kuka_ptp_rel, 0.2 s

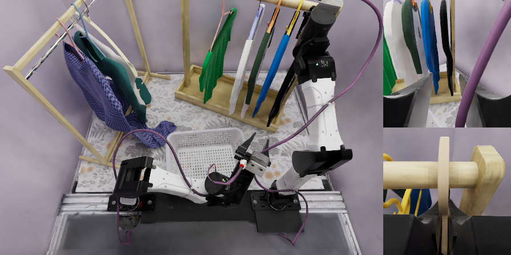R joints 4 94 120 -23 33 -3, 450 -362 523, 88 -48 5, -48 -88 3, 9. L joints -96 105 74 74 -56 40, 106 -165 377, 79 -49 38, -51 -86 -4, 40. Camera -191 30 943, 52 2 -86, 0 -100 -2

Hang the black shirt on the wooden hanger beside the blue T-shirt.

R: PTP_REL {A1 -0.14, A2 -0.57, A3 -2.54, A4 2.32, A5 0.09, A6 -0.10}
R: GRIP(0.0)
L: GRIP(40.9)
